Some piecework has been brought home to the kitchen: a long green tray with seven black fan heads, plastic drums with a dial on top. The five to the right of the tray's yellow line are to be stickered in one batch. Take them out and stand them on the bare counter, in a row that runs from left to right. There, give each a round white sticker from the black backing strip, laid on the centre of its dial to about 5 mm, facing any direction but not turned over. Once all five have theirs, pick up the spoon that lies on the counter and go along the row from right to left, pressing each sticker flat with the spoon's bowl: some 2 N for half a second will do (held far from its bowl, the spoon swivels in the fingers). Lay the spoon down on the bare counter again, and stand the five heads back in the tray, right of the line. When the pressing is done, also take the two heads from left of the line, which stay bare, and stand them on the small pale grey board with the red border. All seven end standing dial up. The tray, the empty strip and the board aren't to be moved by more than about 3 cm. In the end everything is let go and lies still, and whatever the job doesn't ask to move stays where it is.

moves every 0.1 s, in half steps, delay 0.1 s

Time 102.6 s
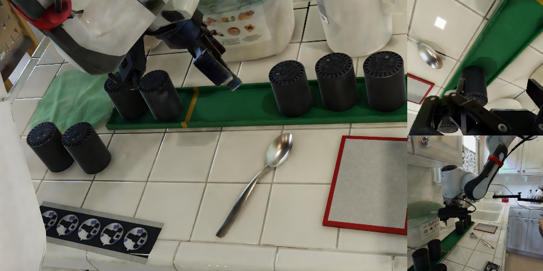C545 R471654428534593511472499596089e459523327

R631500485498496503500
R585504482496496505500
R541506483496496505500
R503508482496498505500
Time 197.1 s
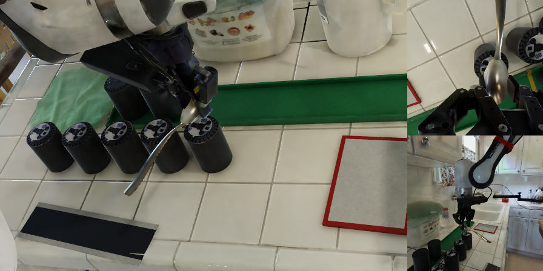C545 R454651408500600500422500563036e458511316

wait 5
R500510500
R499520502
R499524502
R499528504
R499530507
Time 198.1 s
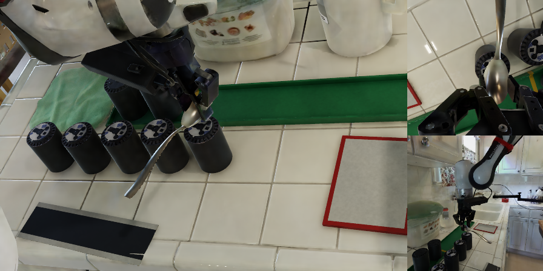C545 R454653407500600499422501563036e458512316

R500526510
R498524509
R499524507
R498524506
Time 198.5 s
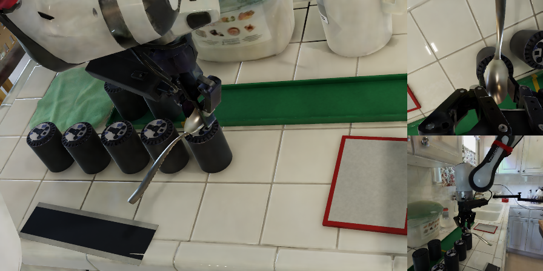C545 R454656406500600498422501563036e458513318

R498522506
R498516506
R498512506
R499508507
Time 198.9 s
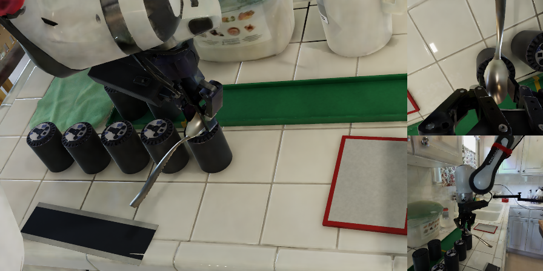C545 R454657406500600498422501563036e458514319

R499508507
R499508507
R499508504
R499508502
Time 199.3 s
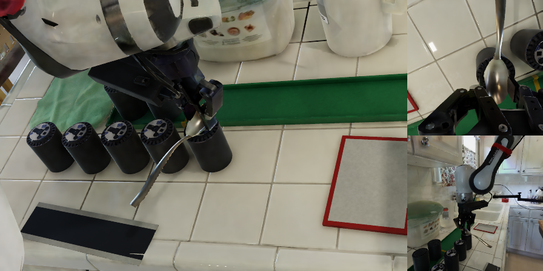C545 R454657407500600499422501563036e458514319

R498508499
R500508497
R500508497
R500508497
